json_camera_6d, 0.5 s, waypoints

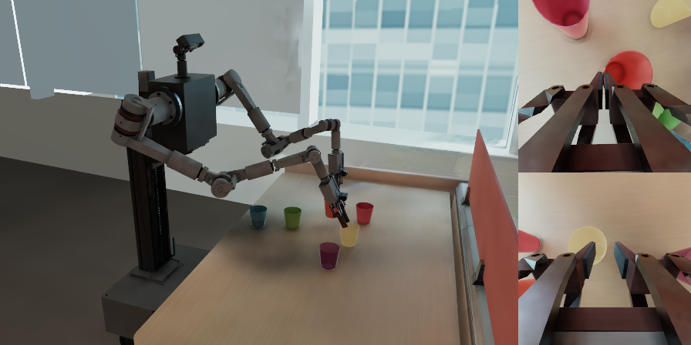R 336 193 1785, 44 86 27, -36 44 -82, 28. L 343 103 2024, 4 99 16, -58 15 -80, 3. Base. Head 0 56. Camera 911, 0 -94 -34
{"right": {"position": [0.336, 0.193, 1.785], "rotation": [0.826, -0.259, -0.501, -0.359, 0.444, -0.821], "gripper": 0.028}, "left": {"position": [0.343, 0.103, 2.024], "rotation": [0.812, 0.061, -0.580, -0.582, 0.149, -0.799], "gripper": 0.003}, "base": [0.000, 0.000, 0.000], "head": [0.000, 0.976]}

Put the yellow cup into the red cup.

{"right": {"position": [0.345, 0.223, 1.790], "rotation": [0.827, -0.255, -0.502, -0.362, 0.442, -0.821], "gripper": 0.028}, "left": {"position": [0.258, 0.104, 2.046], "rotation": [0.812, 0.061, -0.581, -0.583, 0.149, -0.799], "gripper": 0.000}, "base": [0.000, 0.000, 0.000], "head": [0.000, 0.974]}
